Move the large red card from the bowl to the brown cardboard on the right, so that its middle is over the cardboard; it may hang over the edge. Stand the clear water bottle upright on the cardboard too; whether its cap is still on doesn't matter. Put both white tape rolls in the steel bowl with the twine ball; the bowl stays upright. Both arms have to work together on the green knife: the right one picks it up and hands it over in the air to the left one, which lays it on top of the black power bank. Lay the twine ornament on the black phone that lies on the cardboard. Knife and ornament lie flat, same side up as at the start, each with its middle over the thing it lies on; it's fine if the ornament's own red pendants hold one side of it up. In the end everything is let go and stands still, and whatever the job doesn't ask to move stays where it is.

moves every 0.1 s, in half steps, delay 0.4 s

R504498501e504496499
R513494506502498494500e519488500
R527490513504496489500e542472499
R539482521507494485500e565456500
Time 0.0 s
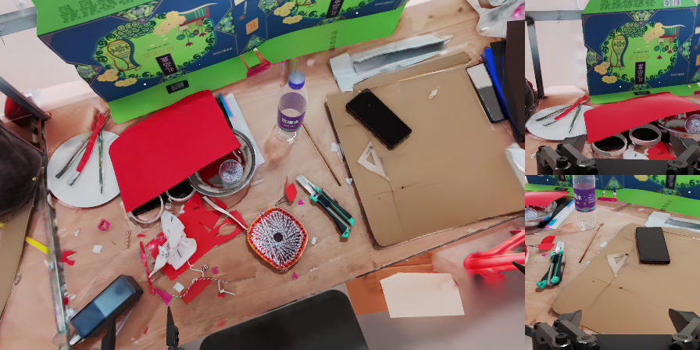C572 R614648268447558562576498565090e625630140 L452649241486527595599500515090e480627084

R547476530508492482500e582438506
R548468541507490477500e596422514
R542460553510486476500e605406526
R529452566512482477500e607392539
R511452577511482478500e606380555
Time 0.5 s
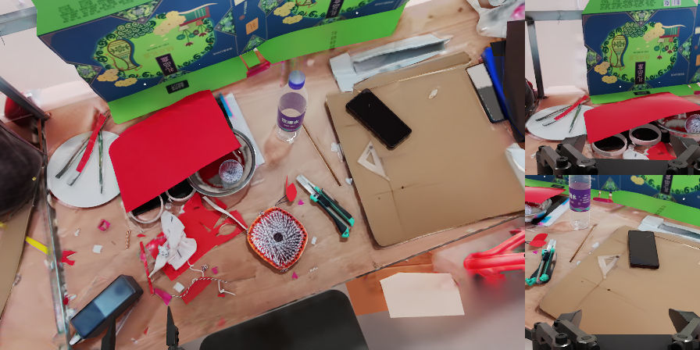C572 R619644271450558564573490567090e633624140 L452649241486527595599500515090e480627084

R486450588512480483500e598370574
R458454596513476487500e587366594
R433464602511476493500e572368616
R403478605507476498500e553376635
R376494603505478504500e533390650
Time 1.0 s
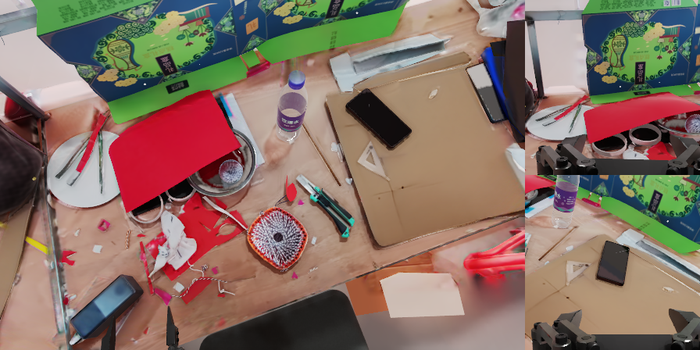C572 R625632288452558566562470572090e656601149 L452649241486527595599500515090e480627084

R353512597503480509500e511408661
R338534584499482515500e491430665
R327554572496486518500e471454667
R323572558491492520500e456476662
R325586540487494521500e442500652
